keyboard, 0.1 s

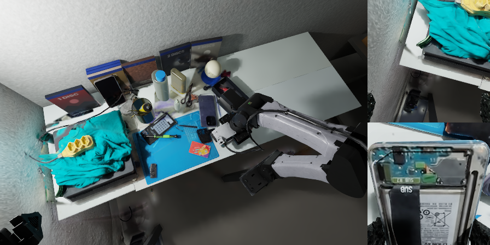R 197 714 207, -1 100 0, -54 -1 84, 74. L -370 460 -96, -26 89 38, 81 -1 58, 94. Camera 768, 1 94 33, 100 -1 0

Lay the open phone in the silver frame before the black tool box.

R> d7 w3 e1 x41
